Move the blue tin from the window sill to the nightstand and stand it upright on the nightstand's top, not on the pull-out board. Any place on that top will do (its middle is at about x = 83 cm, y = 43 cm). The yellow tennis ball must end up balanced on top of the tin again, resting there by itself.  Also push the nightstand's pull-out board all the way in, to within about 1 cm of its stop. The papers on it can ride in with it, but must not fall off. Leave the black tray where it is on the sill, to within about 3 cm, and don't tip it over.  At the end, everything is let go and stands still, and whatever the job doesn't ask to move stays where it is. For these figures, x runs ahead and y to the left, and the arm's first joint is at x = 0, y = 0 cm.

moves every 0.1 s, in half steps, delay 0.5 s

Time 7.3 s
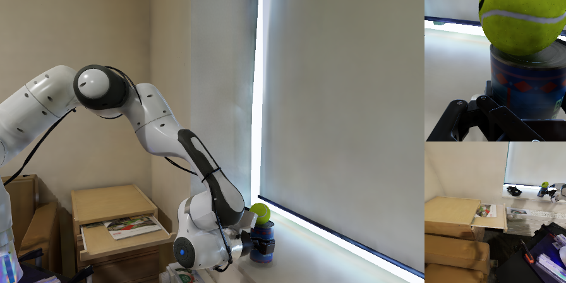C507 R542602475565524572574501433074e430491444

R486460501500496496490
R490468501
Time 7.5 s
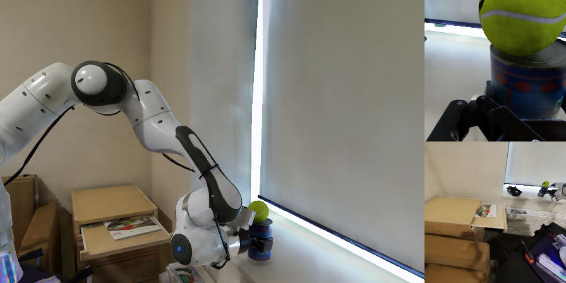C507 R541601475566524572573502432074e429489443

R493478500
R496492502
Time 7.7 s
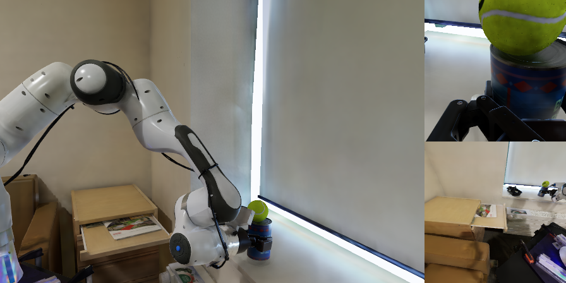C507 R541600475566524572573502432074e429488443

hold
R502508501
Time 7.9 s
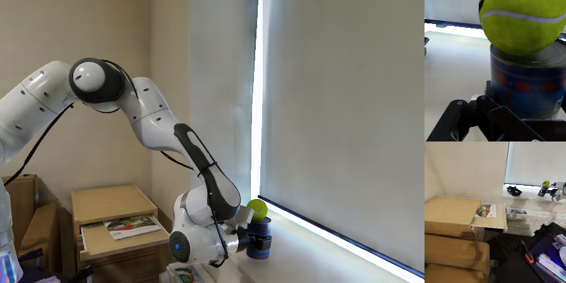C507 R540599475565524572574502432074e428487443

R504508500
R506506501
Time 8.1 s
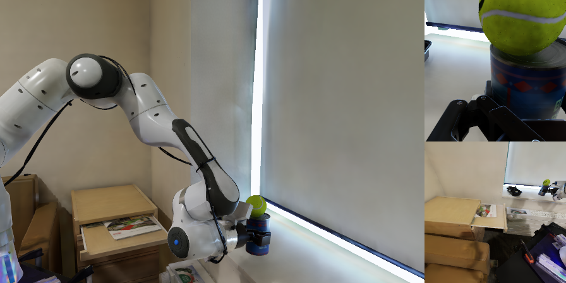C507 R539596475565524572574501433074e427484443

R506506501
R507506500
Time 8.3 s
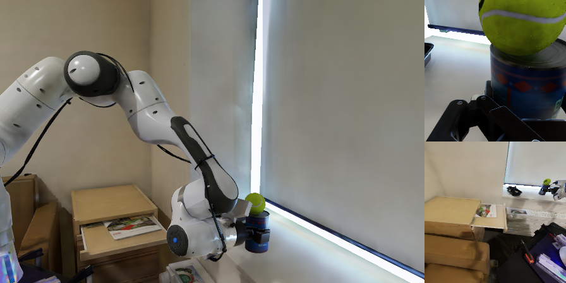C507 R538594475565523572574501433074e426483443

R507506500
R507506500
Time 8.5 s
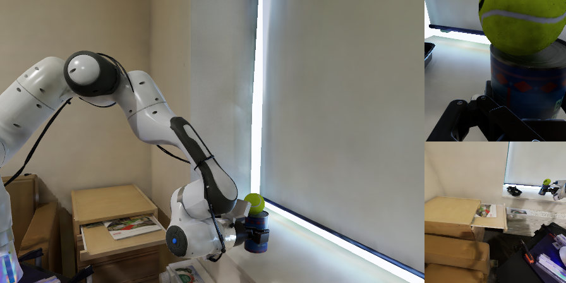C507 R538594475565523573575501433074e426483443

R507506500
R507504500
R504502500
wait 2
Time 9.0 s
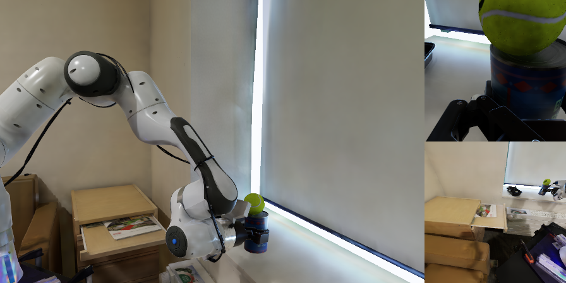C507 R538595475565523573575501433074e426484443

hold
hold
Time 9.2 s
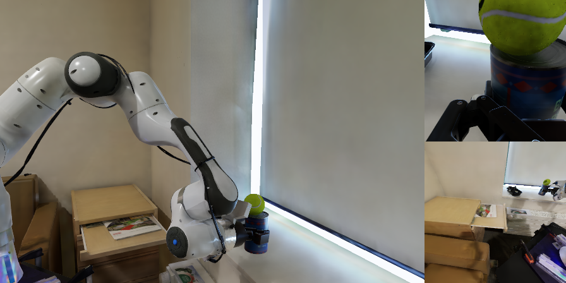C507 R538595475565523573575501434074e427484443

R492496502
R485494505500498500490
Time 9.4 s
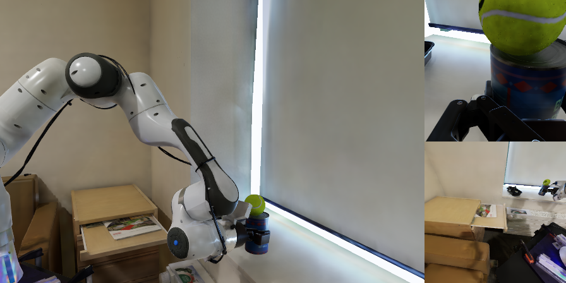C507 R539596475565523573575500434074e427485443

R460490520500494500490
R433488534500490500490
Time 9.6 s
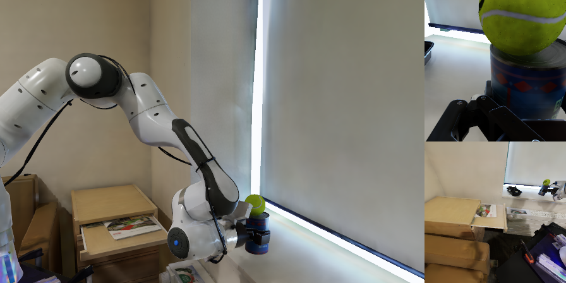C507 R539595475564523573575500434074e427485443

R422486540500490500490
R409480546500488500490
R403474551498486499490
R400470554498486499490
R398470557498484499490
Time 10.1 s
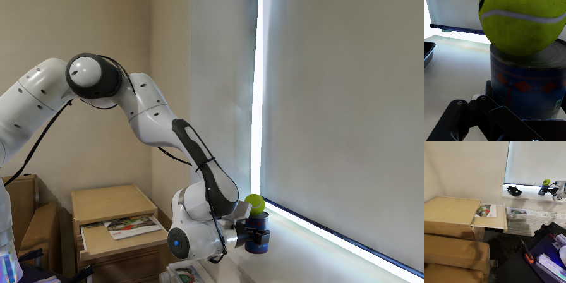C507 R538596476564522574576500435074e427484443

R397470559500484500490
R398472557500484500490
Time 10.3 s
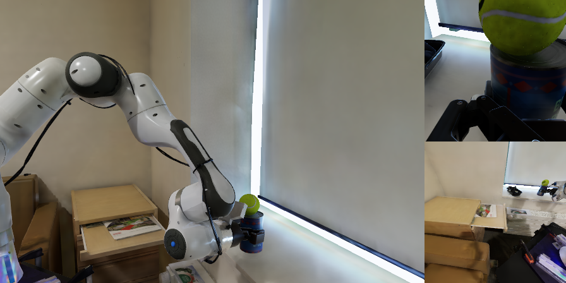C507 R533596479562522576577501437074e426484444

R398474557500484500490
R398476560498482499490
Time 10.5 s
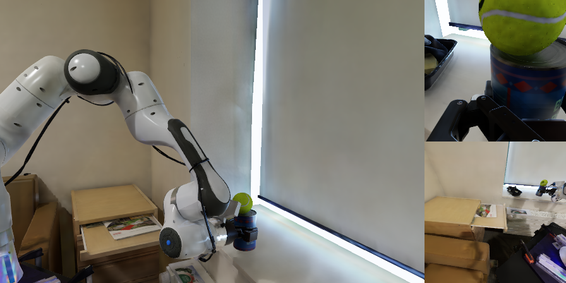C507 R528596483559522578580500439074e424482445

R401478559498482499490
R402478562498482499490
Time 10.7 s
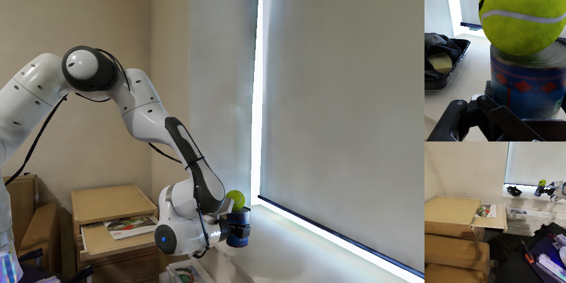C507 R522595487556522580582500443074e423479446

R402478562500482500490
R404480561500482500490
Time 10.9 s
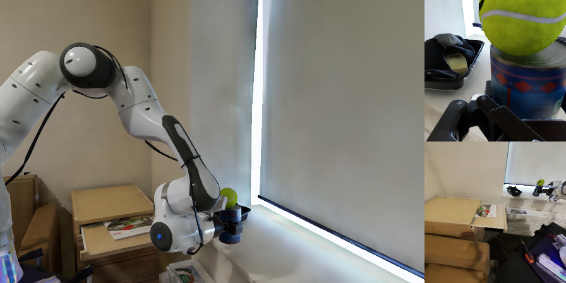C507 R516595491553522582584501446074e421477446

R404480561498480499490
R404480561498480499490
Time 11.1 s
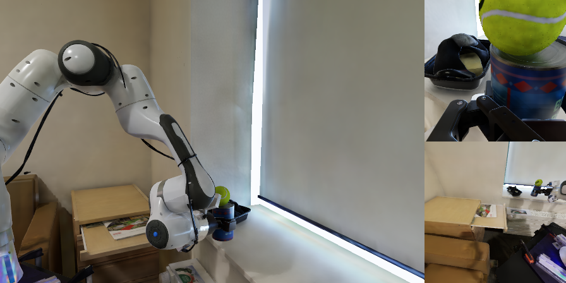C507 R510594496549522584586501450074e419476447

R407480561498480499490
R406482562499482497490
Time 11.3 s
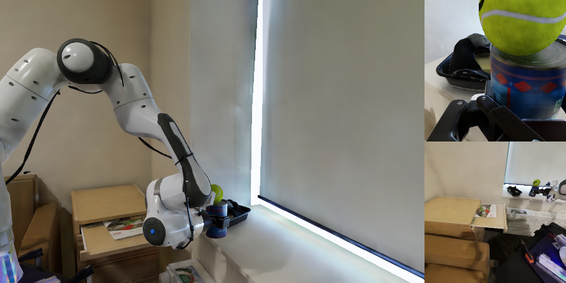C507 R505594500545523586589501454074e418474448

R406482562499482497490
R407484561500482500490
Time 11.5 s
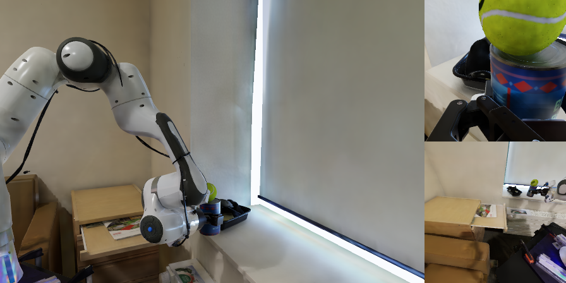C507 R498594507540523589591501459074e416473449

R409484562500480500490
R409484562498480499490
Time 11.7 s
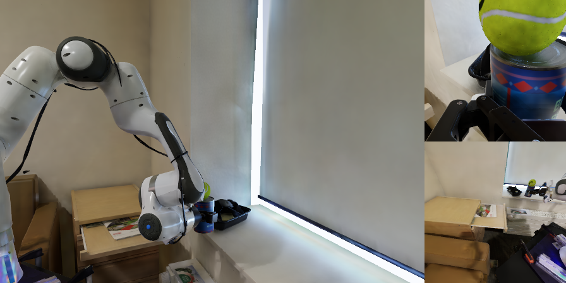C507 R493594510537523590593501462074e415472450

R412484561499480497490
R411486563499480497490
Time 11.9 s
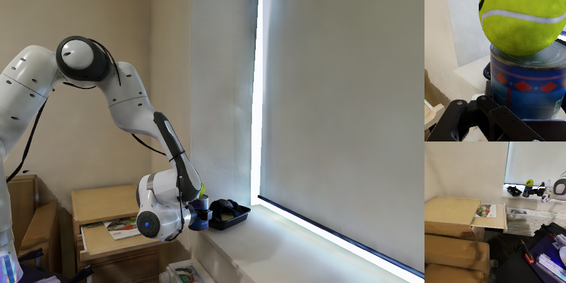C507 R488594515533523592594501466074e414472451

R409488562498480499490
R410490560498482499490
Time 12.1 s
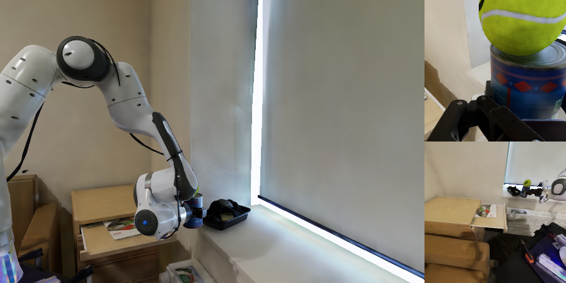C507 R481594521527523594596501472074e412471453

R412490561498482499490
R413492559497482498490
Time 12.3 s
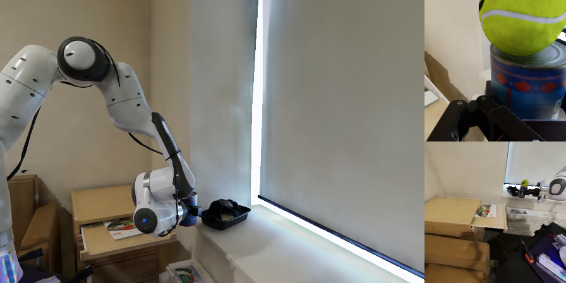C507 R476594527523522595597501476074e411471455

R415494559497482498490
R417498560497482498490
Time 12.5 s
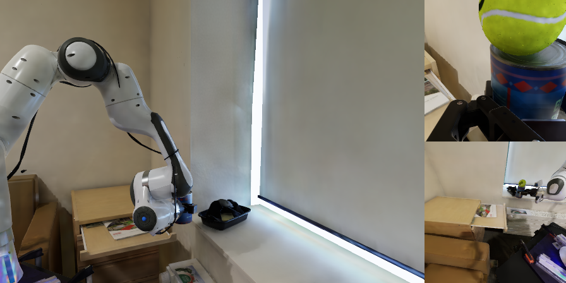C507 R470594532518522596598501481074e410471456

R417500560495482497490
R420502559494482499490
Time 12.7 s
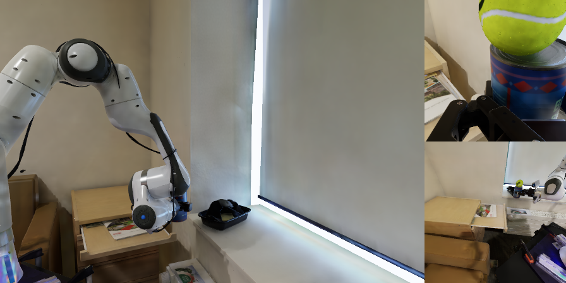C507 R466594536515521597599501485074e410471458

R421506562494482499490
R423506566495482497490
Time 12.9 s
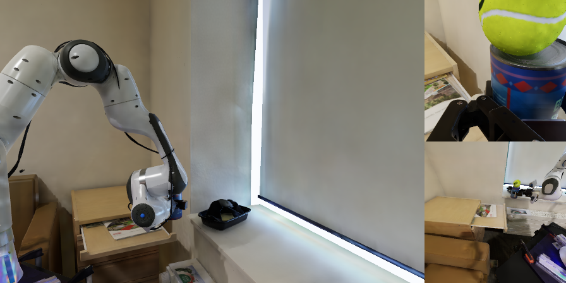C507 R460594541510521597599501489074e409471459

R427508566495482497490
R428512569495484497490
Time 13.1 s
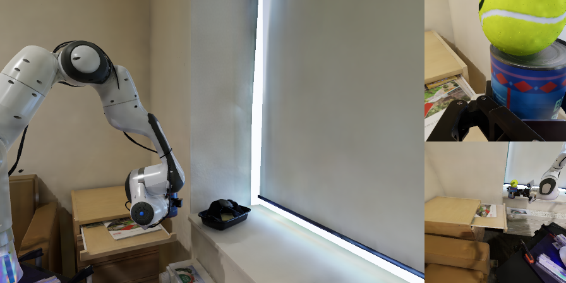C507 R455594545506520598600501494074e407471461

R428516569497484498490
R431518568497484498490
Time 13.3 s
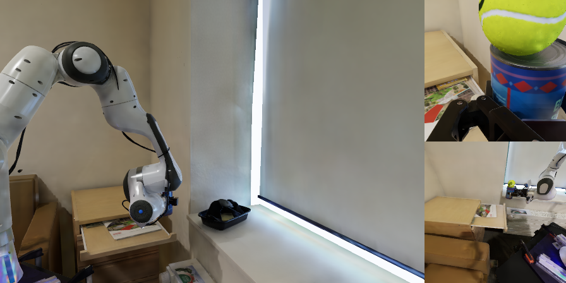C507 R449594550502521598600501498074e406471463

R430520570497484498490
R432520571495484497490
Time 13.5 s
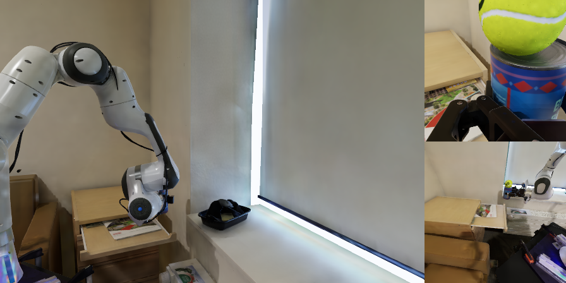C507 R444594555497521598600501503074e405471464

R432520571495486497490
R432518571497486498490
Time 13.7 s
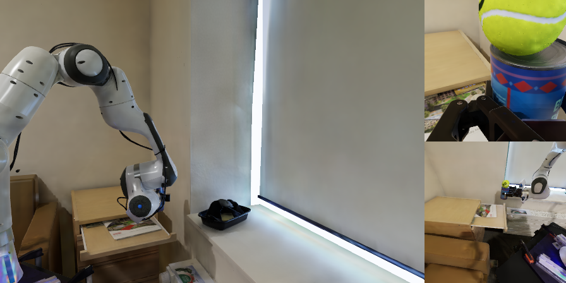C507 R437594561492521597600501508074e404472467

R430518572497486498490
R433520572497486498490
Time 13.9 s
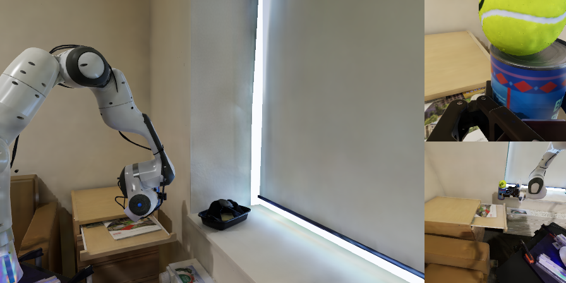C507 R432595566488521597599501512074e403473469

R433520572497486498490
R432520574496486500490
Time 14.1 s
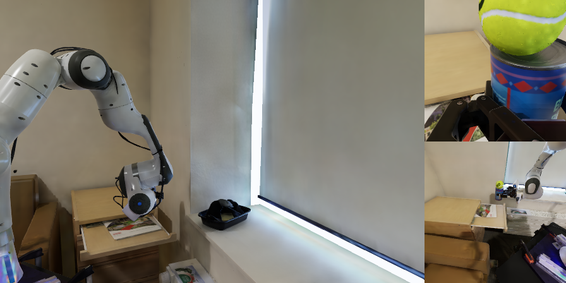C507 R428596570485521597599501516074e402474471

R433520572496488500490
R430520572496488500490
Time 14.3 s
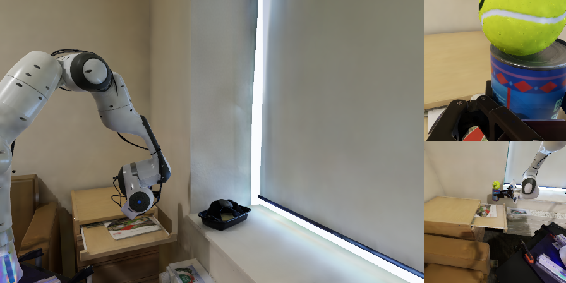C507 R421597576480521596598500521074e401475474

R430520572496488500490
R432520571495488501490
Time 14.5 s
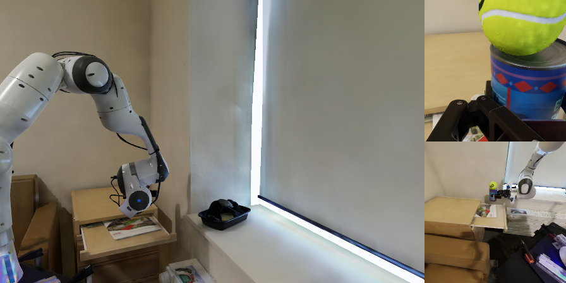C507 R418597580477521595597500524074e401476476

R430522572495490501490
R429522574496490502490
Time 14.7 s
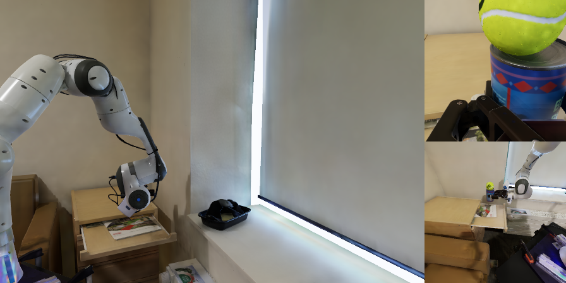C507 R413598585473521594596500527074e400478478

R430522572496490502490
R429524571496490502490
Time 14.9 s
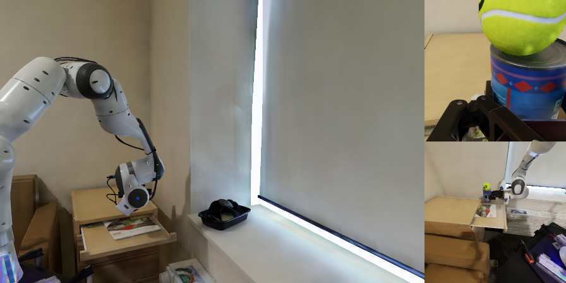C507 R406599591469521593595499532074e398481481

R429526571495490501490
R432528571495492501490
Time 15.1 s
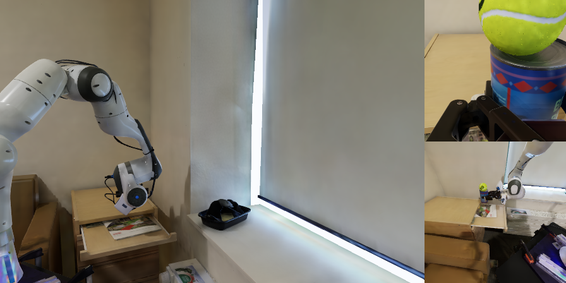C507 R401600596466521592594499535074e397483484

R432534571495492501490
R434538567495492501490
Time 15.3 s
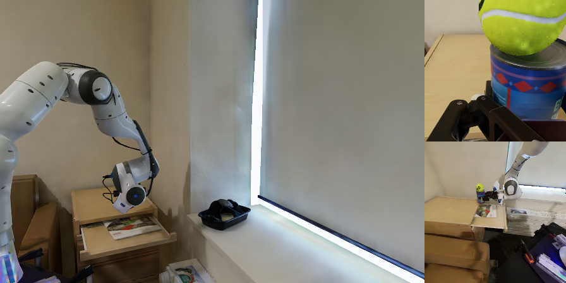C507 R397601599464521591593499537074e396484486

R439540562495494501490
R454534549496496502490
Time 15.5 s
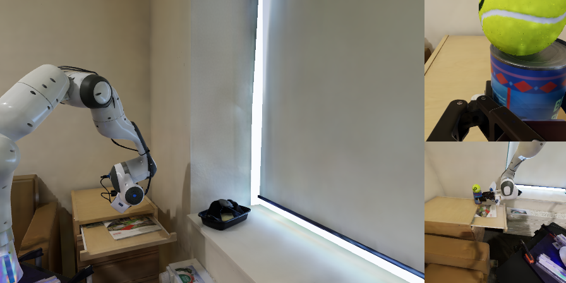C507 R392602604461521590592499540074e394487488

R468538537
R481538528
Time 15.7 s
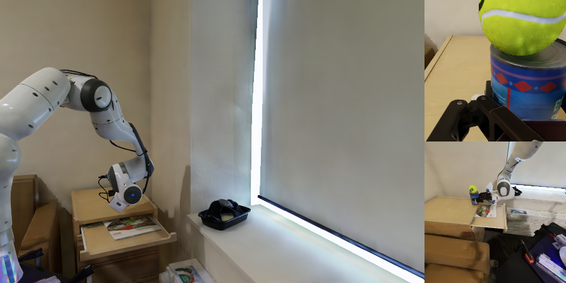C507 R385604610459521588590499543074e392490492

R487538522
R489534519496500500490
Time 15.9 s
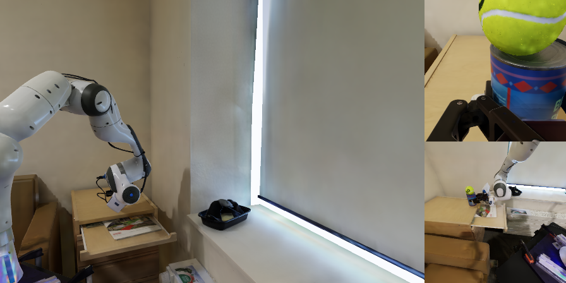C507 R382606613457522588590499544074e391493494

R490528517
R489524514
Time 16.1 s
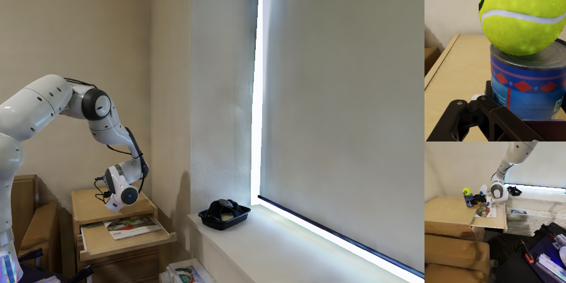C507 R377609617455521587589499546074e390497496

R491522511
R490524508
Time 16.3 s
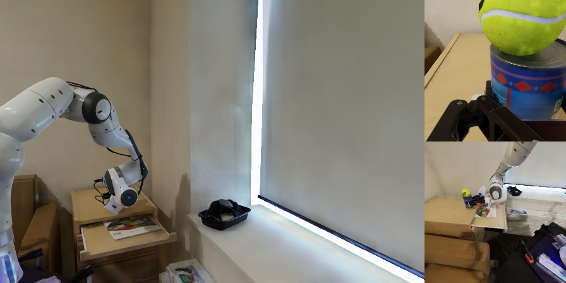C507 R376611618455521587589499546074e390499497

R491524506
R492522505
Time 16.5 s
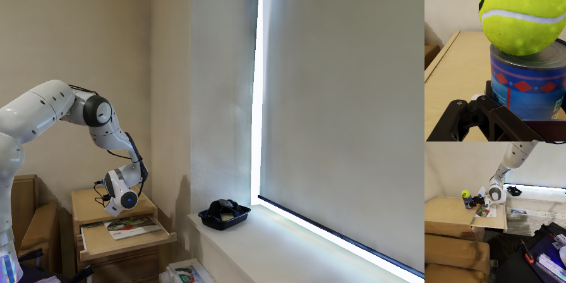C507 R376613619455521587589500546074e390501498

R492516505
R492510505
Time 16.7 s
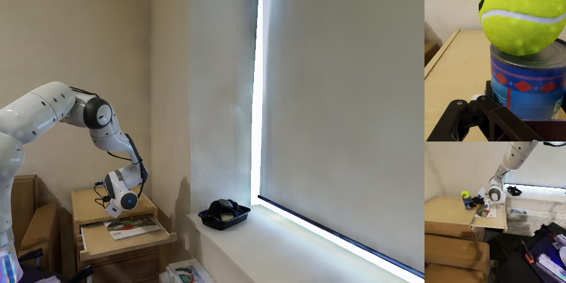C507 R376614619455521587589500546074e390503498

R492506505
R491504504
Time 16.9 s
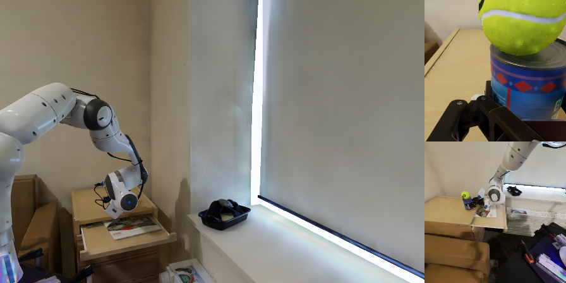C507 R376616620455521587589500546074e390504499

R492504502
R493502500
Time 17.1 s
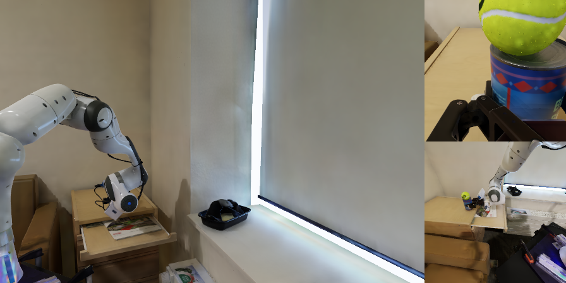C507 R376617620455521587589500546074e390505499

R496502500
hold
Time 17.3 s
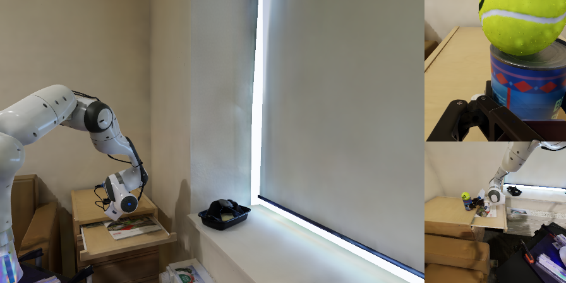C507 R376618620455521587589500546074e390505499

hold
R502502497
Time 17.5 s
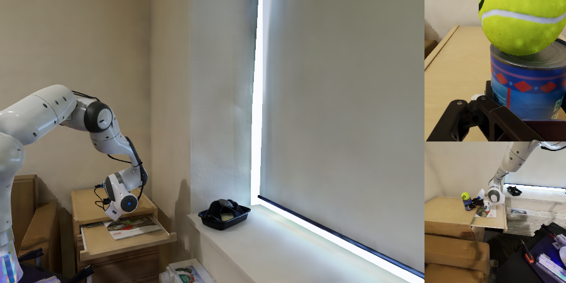C507 R375618620455522587589500546074e389505499

R502502497
R502502497
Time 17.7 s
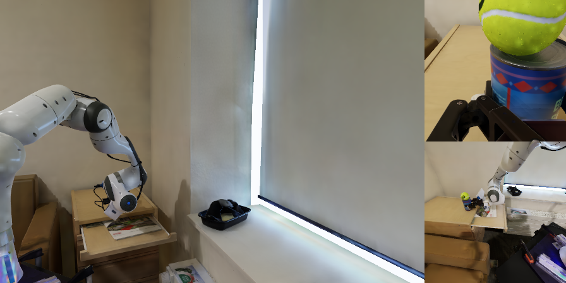C507 R375618620455523586589500546074e389505500

hold
R502502497
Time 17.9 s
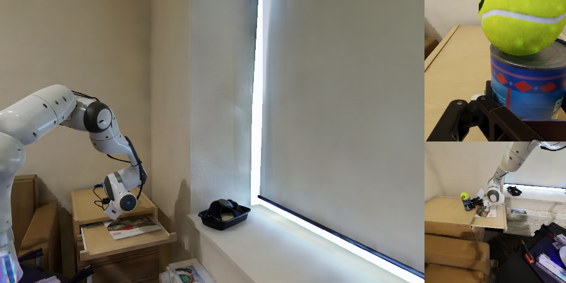C507 R375618621455523586589500546074e389505500

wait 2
R502502497499500502517
R502502497499500502517
R506500490499500502517
R510500480500500500510
R521500454
R529498429
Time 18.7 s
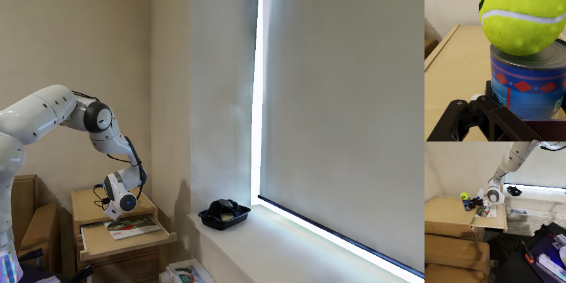C507 R375618621455523586589500546074e389505500

R532492416501500503500
R538488406
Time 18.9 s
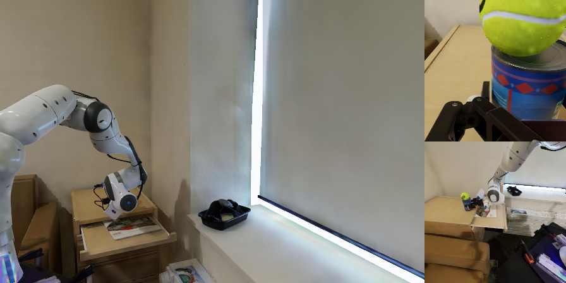C507 R375618620455523586589500546089e389505499

R539486400
R537486396
